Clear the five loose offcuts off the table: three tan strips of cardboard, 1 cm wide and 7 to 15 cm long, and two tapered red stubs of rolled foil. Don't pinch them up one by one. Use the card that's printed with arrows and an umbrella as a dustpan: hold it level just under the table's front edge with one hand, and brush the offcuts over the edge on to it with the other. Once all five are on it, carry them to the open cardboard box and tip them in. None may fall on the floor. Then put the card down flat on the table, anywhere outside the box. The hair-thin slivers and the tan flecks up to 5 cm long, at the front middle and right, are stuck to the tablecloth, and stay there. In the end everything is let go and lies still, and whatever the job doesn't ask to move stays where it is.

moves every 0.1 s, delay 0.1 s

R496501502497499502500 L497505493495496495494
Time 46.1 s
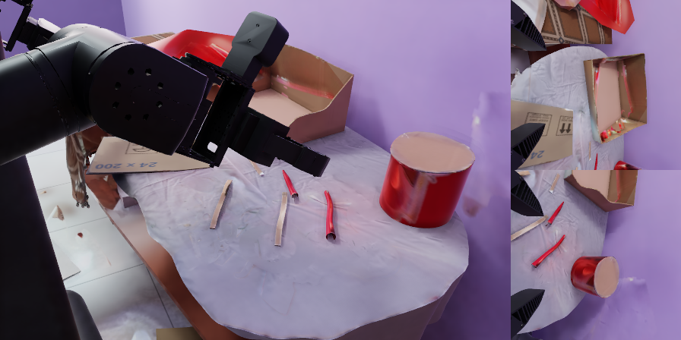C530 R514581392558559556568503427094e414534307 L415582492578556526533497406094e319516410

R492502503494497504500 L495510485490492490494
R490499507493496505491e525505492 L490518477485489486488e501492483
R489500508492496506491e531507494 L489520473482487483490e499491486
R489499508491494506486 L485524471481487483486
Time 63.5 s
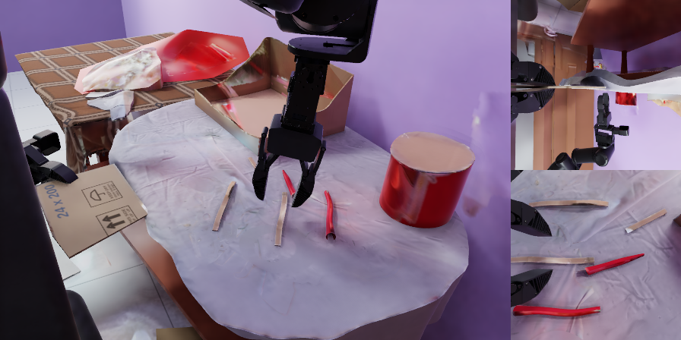C530 R506616409482598503597519487048e502508349 L407622440590500456500400500003e345537454

R497515497
R498510498
R490505501
R479503503
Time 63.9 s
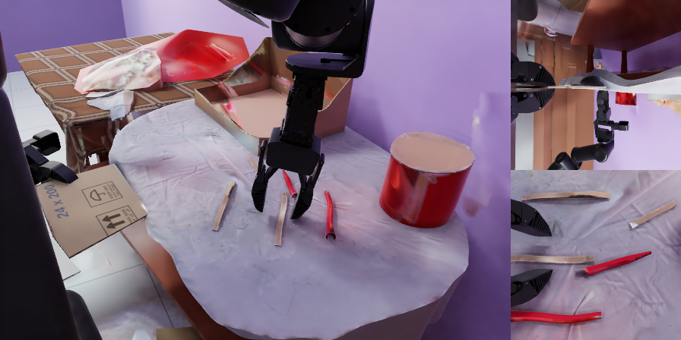C530 R504620409482598502597518486048e500511350 L407622440590500456500400500003e345537454

R468502508500501501500
R465501512500502501500
R462501513
R463500513501501501500
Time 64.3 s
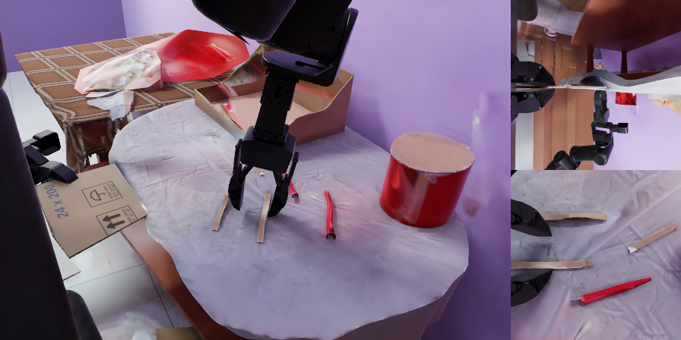C530 R491620413482598503597518484048e496515351 L407622440590500456500400500003e345537454

R463501513
R463501513500501501500
R463501513e490508508
R463501513e492507508
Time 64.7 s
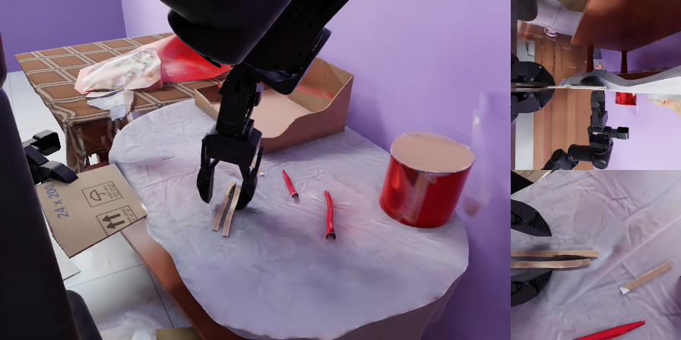C530 R478620418481598503597519483048e492520353 L407622440590500456500400500003e345537454

R467502511
R465501512500499501500
R463501512501498502500
R464501512501497502500
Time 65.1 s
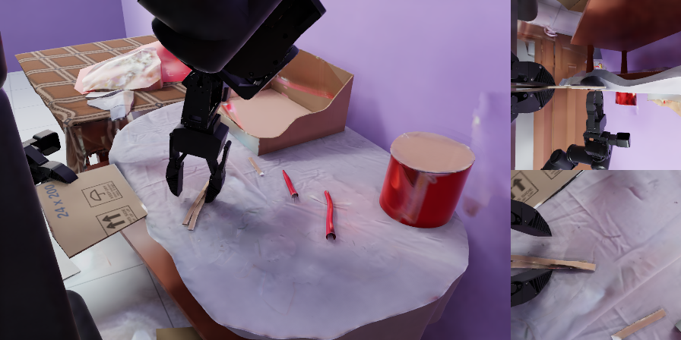C530 R465620423482598503597519485048e487523357 L407622440590500456500400500003e345537454

R463501511500496501500
R463501510500495501500e490502516
R463502507499494501500e491500517
R467502506499492500500
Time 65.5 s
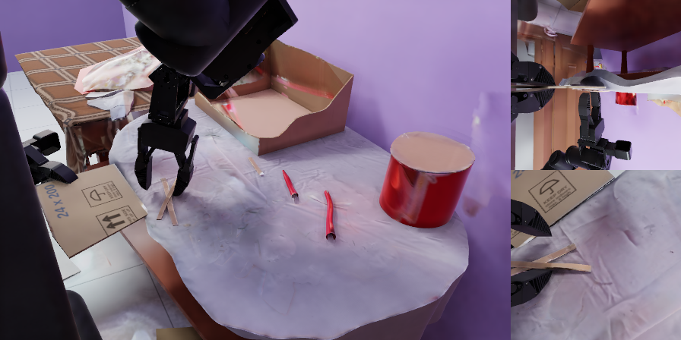C530 R449620427480598501598520493048e482525362 L407622440590500456500400500003e345537454

R465501507503492500500
R465501505505492500500
R461502501506491501500
R460501501507490502500
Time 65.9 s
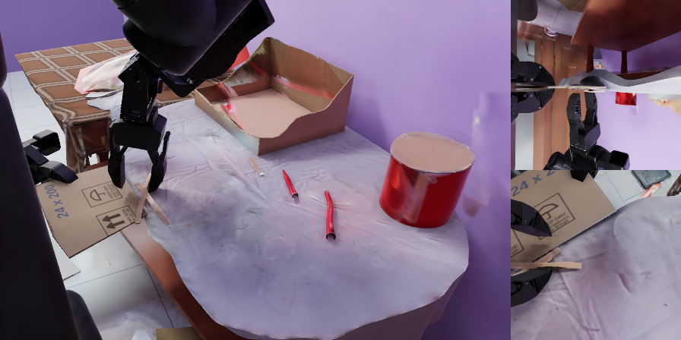C530 R437620430480598506598520504048e479527365 L407622440590500456500400500003e345537454

R460503496506490502500
R460503494505491501500
R464502494504495501500
R470501494503499501500
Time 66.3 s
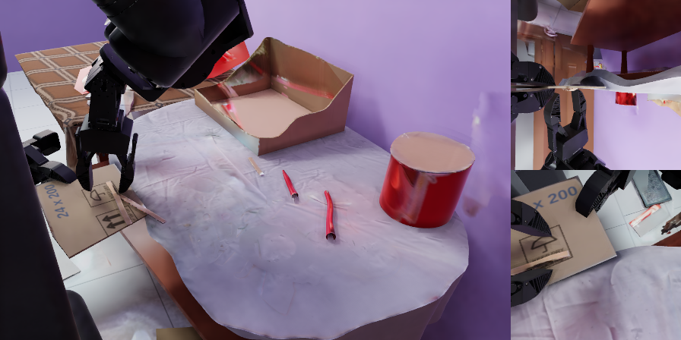C530 R423620429478597511597520516048e476529363 L407622440590500456500400500003e345537454

R485488496
R496476497
R526477510501498499500
R549485516502497498500
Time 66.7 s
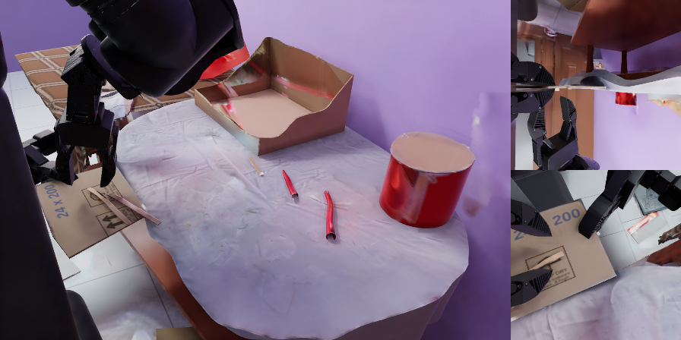C530 R421614428476597511596521519048e477528363 L407622440590500456500400500003e345537454

R567493521502498495500
R568500519501497495500
R568502519502496495500
R568502517502496494500
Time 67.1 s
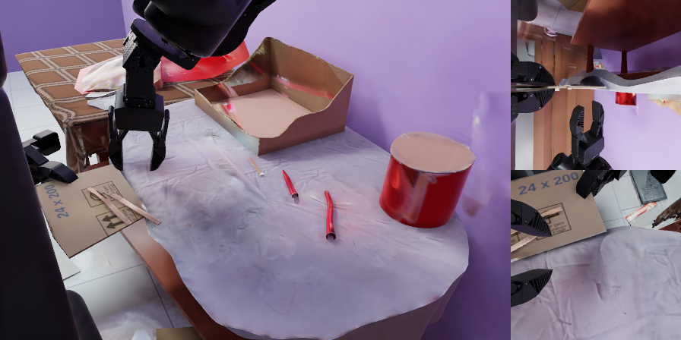C530 R447612437481597513596516524048e487519367 L407622440590500456500400500003e345537454

R568502517501496494500
R568502518501497495500
R568502518502497495500
R567502517501496495500
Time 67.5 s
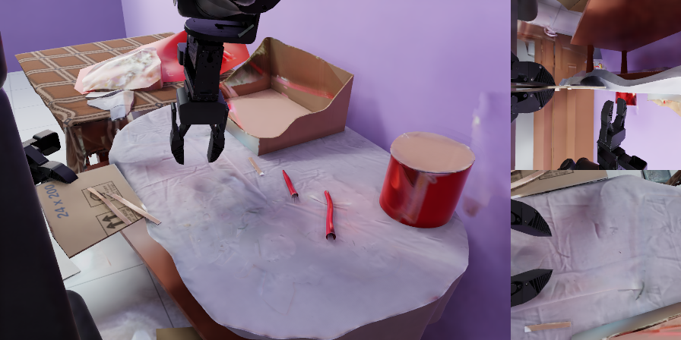C530 R474613444486598515595509530048e493509371 L407622440590500456500400500003e345537454

R560502515501496495500e500491511
R554502514501497495500e496497509
R527502507
R508501501
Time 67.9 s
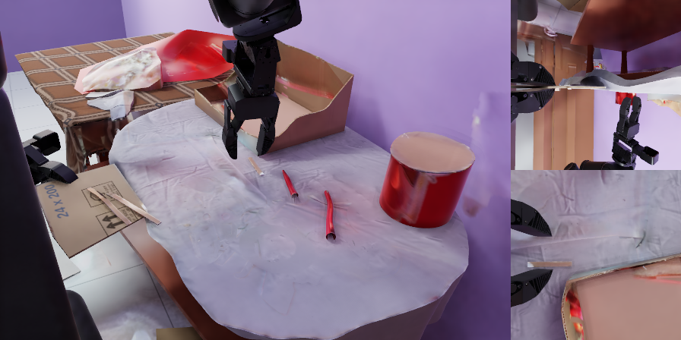C530 R495613450491598516594503533048e493505375 L407622440590500456500400500003e345537454

R499501500
hold
R499507500
R499513500
R498517498
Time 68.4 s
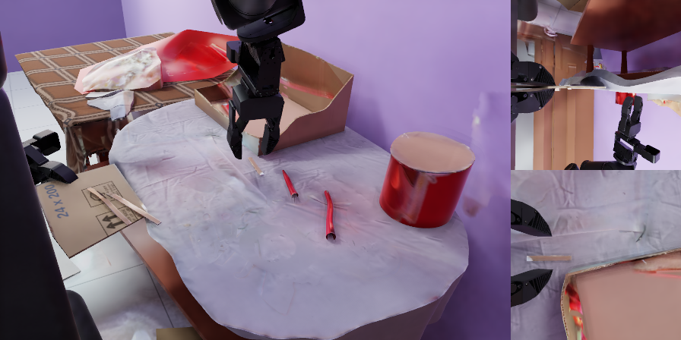C530 R495616450491598516594503534048e492506376 L407622440590500456500400500003e345537454

R498518498
R499513498
R499509498
R491505495498499500500
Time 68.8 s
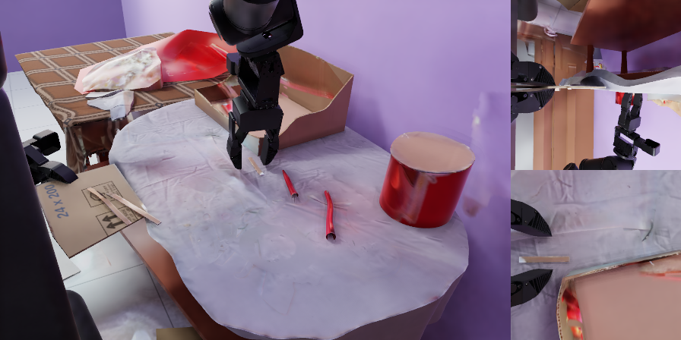C530 R495620450491598516594503534048e489508377 L407622440590500456500400500003e345537454

R481503492496498499500
R467502488494498498500e493510499
R459502486493497498500e490513499
R453501486495498500500
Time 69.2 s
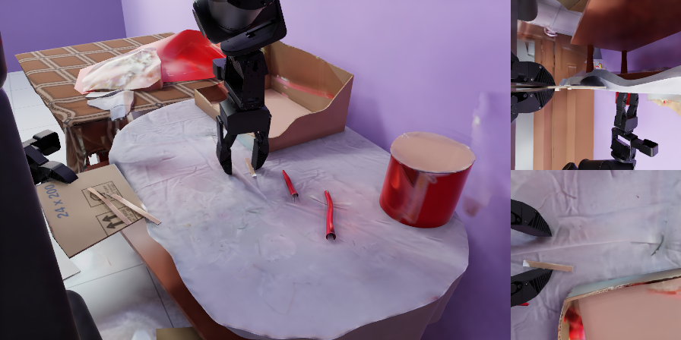C530 R485621445495600507593502536048e487511377 L407622440590500456500400500003e345537454

R455501485497498500500
R456502483497498501500
R457502482498498501500
R455501482498498502500
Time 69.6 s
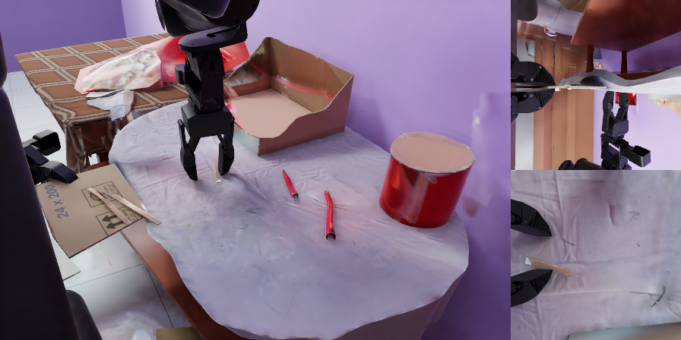C530 R468620439497600504592501538048e483517375 L407622440590500456500400500003e345537454

R453502481497499503500
R454502481497500505500
R452501481498500507500
R453501480498500507500
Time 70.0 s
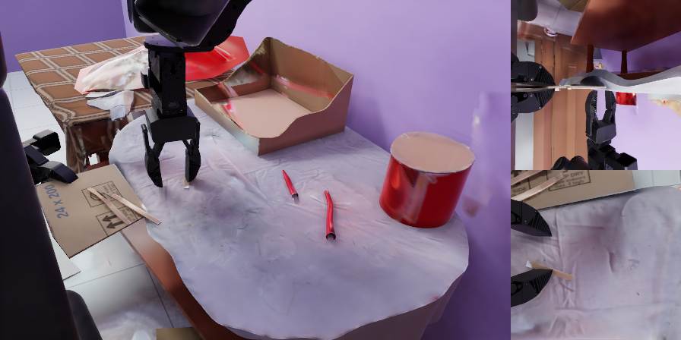C530 R452620432492600501592507539048e479523371 L407622440590500456500400500003e345537454

R454501479498500506500
R454501479498500506500
R458500483499500505500e490510493
R467500487e494506496
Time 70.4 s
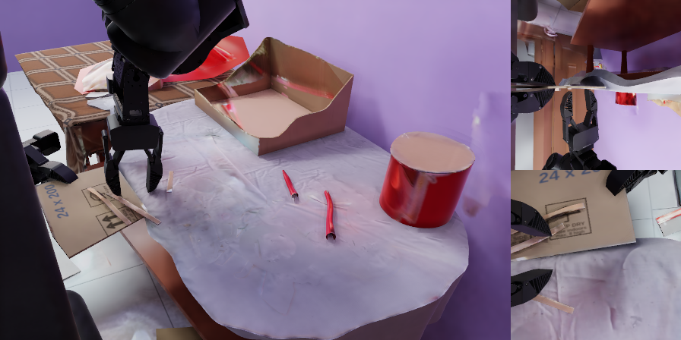C530 R435620425485599499591514538048e474528367 L407622440590500456500400500003e345537454

R477501489
R487488494
R495474499
R528476508501503499500e523485501
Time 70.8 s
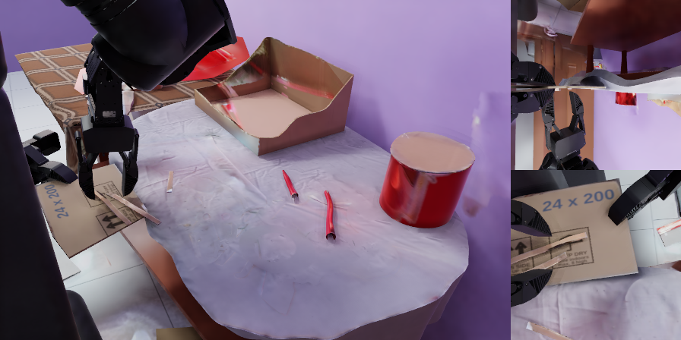C530 R431614422484599499591515538048e476528366 L407622440590500456500400500003e345537454

R556486508501505498500
R574495509500506496500
R571499508500505496500
R572501508499505496500
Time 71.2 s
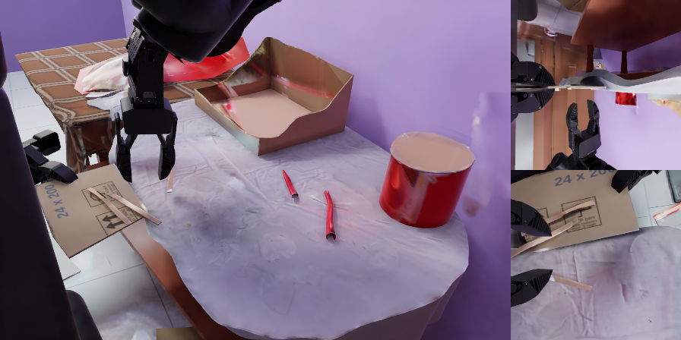C530 R454612426487599500594512532048e486519366 L407622440590500456500400500003e345537454

R573502506499506496500e529465505
R574502507499506496500e524467506
R576502504499505496500
R574502505499506496500
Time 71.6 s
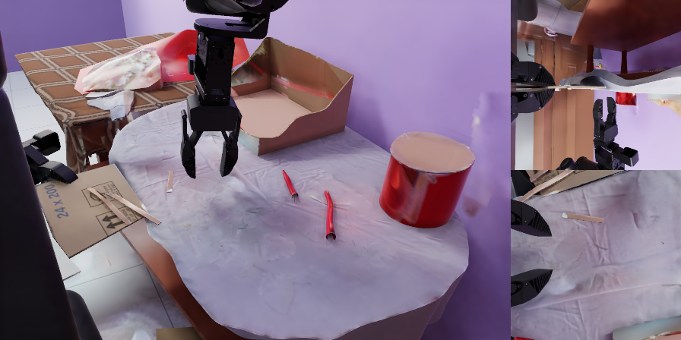C530 R482612429490600500596510525048e495508368 L407622440590500456500400500003e345537454

R574502505499506496500
R566502506499505496500
R559501504499505497500
R533501502499503498500
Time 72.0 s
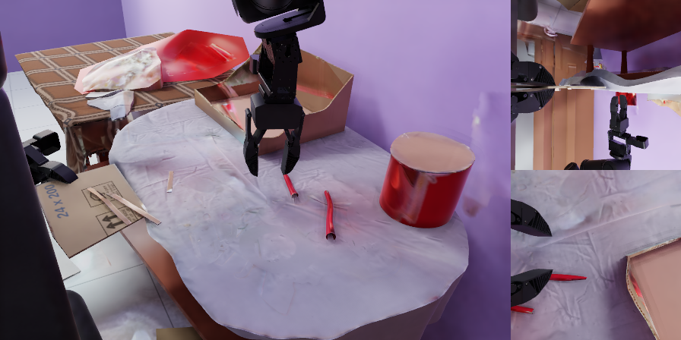C530 R510613432494600499598506517048e497502372 L407622440590500456500400500003e345537454

R513500499
hold
hold
hold
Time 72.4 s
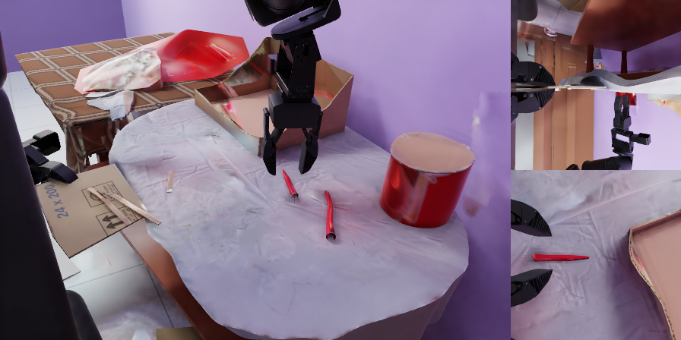C530 R512613432495600499599505516048e496502374 L407622440590500456500400500003e345537454

R499507499
R499514498500500501500
R499518496
R501518496499500502500
R500513498
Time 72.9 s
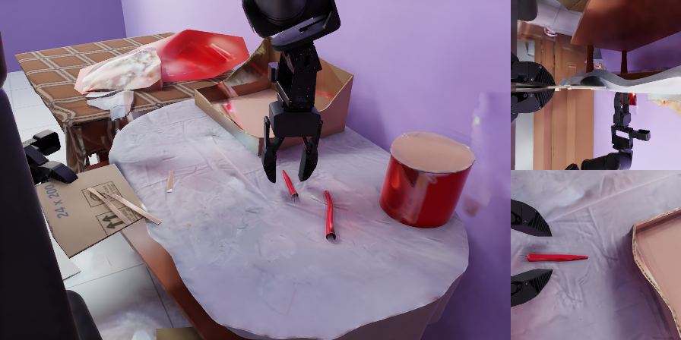C530 R512619431493600499598507516048e493504375 L407622440590500456500400500003e345537454

R500508498
R492504497500502500500
R482502497500504500500
R471501499500510501500
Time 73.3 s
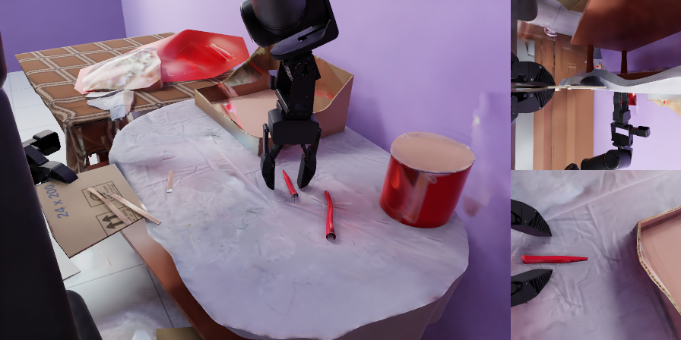C530 R508620430494600499599506511048e491507374 L407622440590500456500400500003e345537454

R465500502501516501500e494520488
R460501504501516501500e490524488
R457501505501515503500
R458500508501512502500
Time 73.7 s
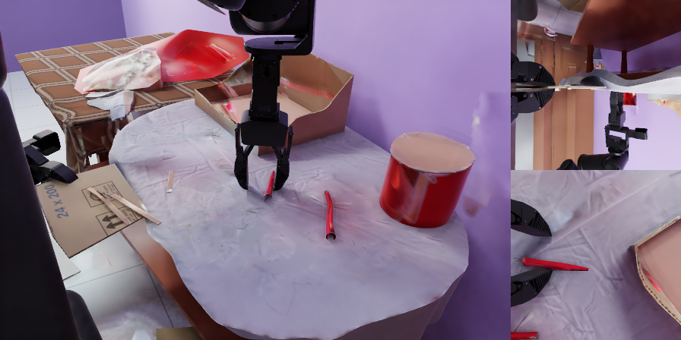C530 R495621431495600500599505491048e489513371 L407622440590500456500400500003e345537454

R459501509501510502500
R457501509501505502500
R459501507
R459501507501499502500e490507503
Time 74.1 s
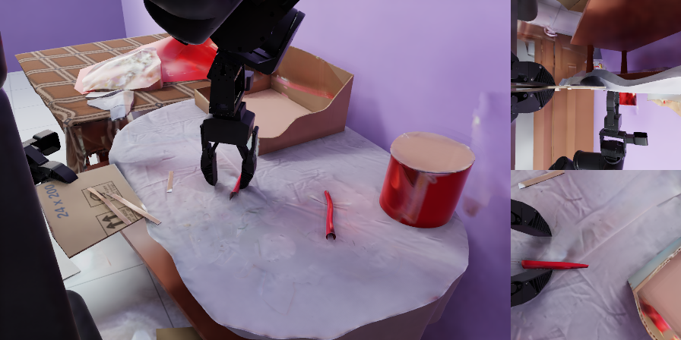C530 R480621434495600501598505483048e483520370 L407622440590500456500400500003e345537454

R459501507e492504504
R464501504500494499500
R461501503501490500500
R459501500502487502500
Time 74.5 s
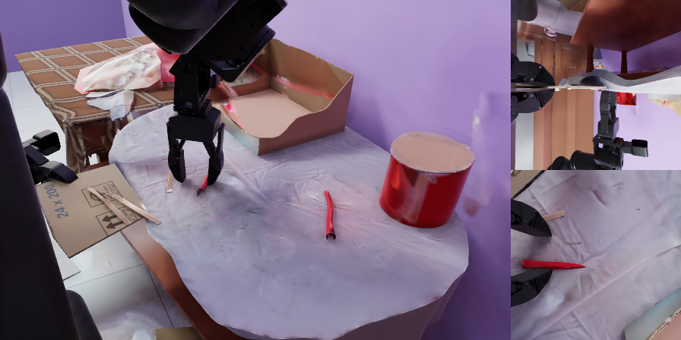C530 R462621436493600502599507493048e479523371 L407622440590500456500400500003e345537454

R461501498503485502500
R460500495503483503500
R459500493503482503500e504496503
R462501490502482503500e505494504
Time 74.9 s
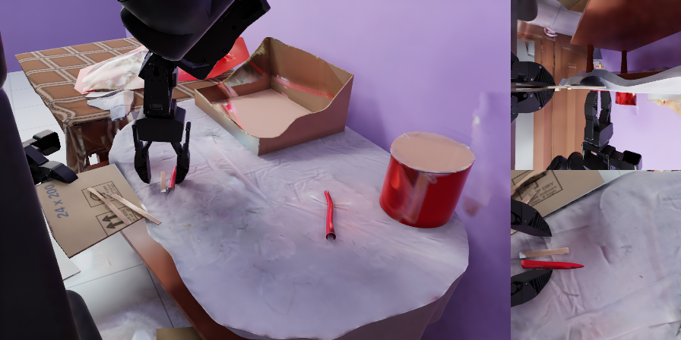C530 R446620435488599505598511517048e478523371 L407622440590500456500400500003e345537454

R466501487502482503500
R464501485502483503500
R463501482501484503500
R470502484501490502500
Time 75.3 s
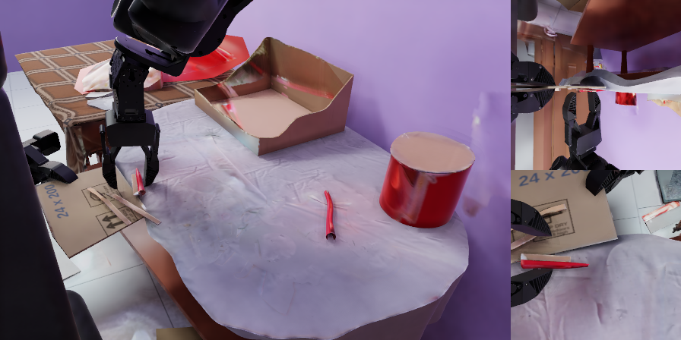C530 R434620431484599505592513537048e479523372 L407622440590500456500400500003e345537454

R475503487501496501500
R489489493
R498475497
R528476499501515499500
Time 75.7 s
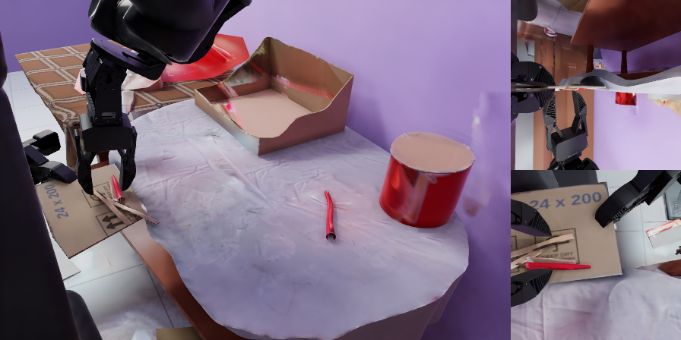C530 R428616426483598504590514541048e480524367 L407622440590500456500400500003e345537454

R552484495501529498500
R566496486499537497500e524502450
R565498488500538497500e520499452
R570500487500538496504
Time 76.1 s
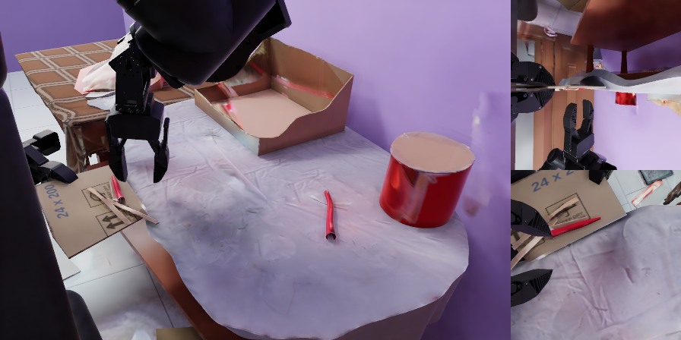C530 R456612423493599511599508487048e486525350 L407622440590500456500400500003e345537454

R568500486500539497500
R567500485500538497505
R568500486500538497500
R567500486500538497500
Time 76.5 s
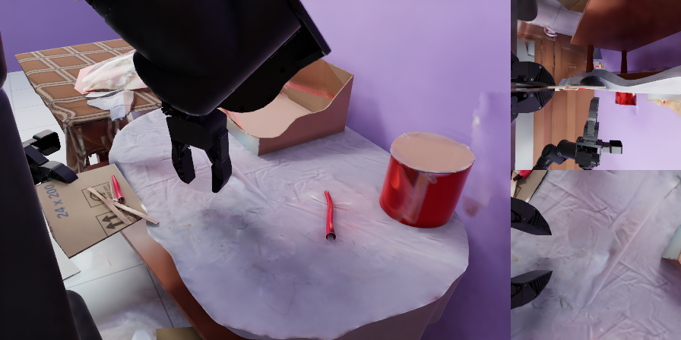C530 R481611418503599512581504442052e488525336 L407622440590500456500400500003e345537454

R568501484500539496500e493505479
R569502483500539496500e491506486
R567502483500539497500
R569501483499539497506
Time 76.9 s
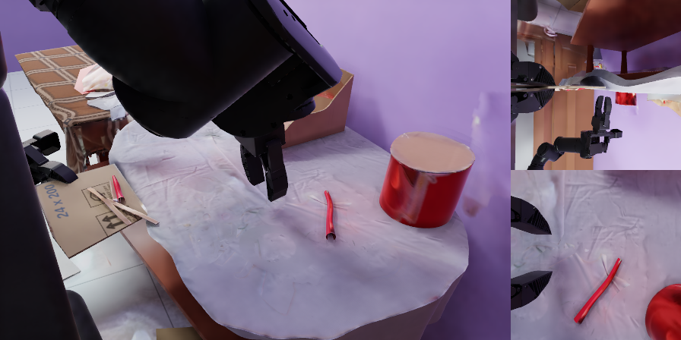C530 R513612411516599506531500405053e486527331 L407622440590500456500400500003e345537454

R568501484500539497506
R559501487500534497506
R552501487500529497500
R530499495500516499500
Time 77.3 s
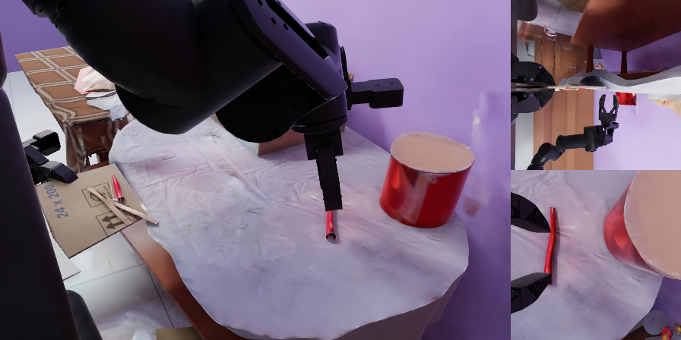C530 R535612406521598497487500401059e486527334 L407622440590500456500400500003e345537454

R511499498500505500500
hold
hold
hold
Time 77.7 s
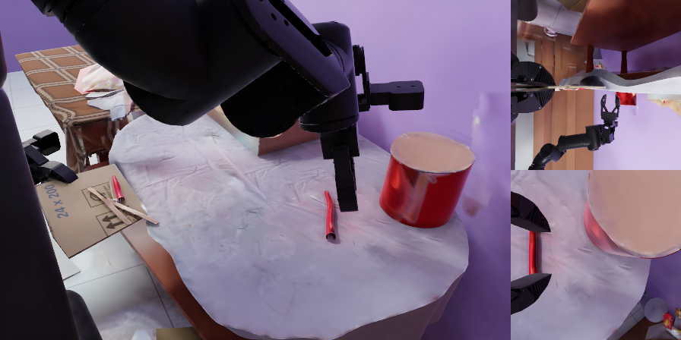C530 R536612406520598497485500401060e486527336 L407622440590500456500400500003e345537454

R500508500500498500500
R500517500500496500500
R500521499
R500520499
R500514499
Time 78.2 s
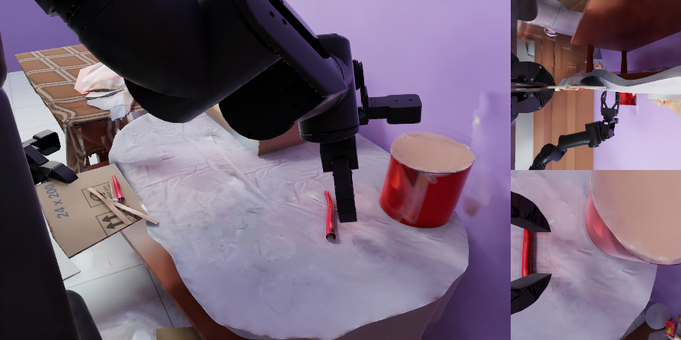C530 R536620406520598498488500401060e486527338 L407622440590500456500400500002e345537454

R500509499
R493504501500501501500
R485501503500502503500
R473501505501506506500
